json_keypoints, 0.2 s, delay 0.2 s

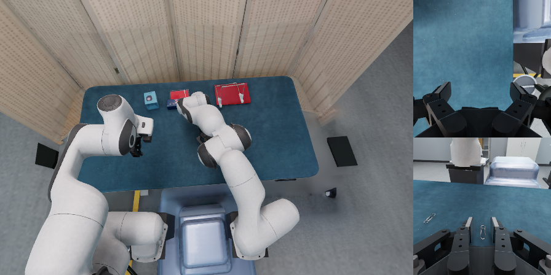R 417 -66 21, -91 -23 -35, -25 97 0, 26. L 334 242 312, -1 -1 -100, -100 3 1, 85. Camera 5 -21 1149, 39 -2 -92, -2 -100 2
{"right": {"points": [526.3, -38.5, 62.7, 423.1, -88.3, 20.5, 411.8, -43.8, 20.6]}, "left": {"points": [334.5, 242.9, 432.4, 281.3, 243.4, 312.8, 386.2, 240.4, 312.1]}}

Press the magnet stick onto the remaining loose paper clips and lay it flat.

{"right": {"points": [530.5, -36.8, 64.2, 427.9, -87.5, 21.3, 416.3, -43.3, 21.2]}}
